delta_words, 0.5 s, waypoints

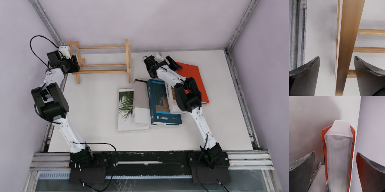R 162 883 662, 68 42 60, 49 -87 6, 69. L -480 852 681, -1 61 79, 100 -2 3, 57. Camera 965, -4 88 48, 100 4 0

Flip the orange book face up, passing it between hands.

R right 20 down 5 away 22 tipaway 2 close 53 L right 16 up 53 near 36 tipaway 3 cw 2 open 1
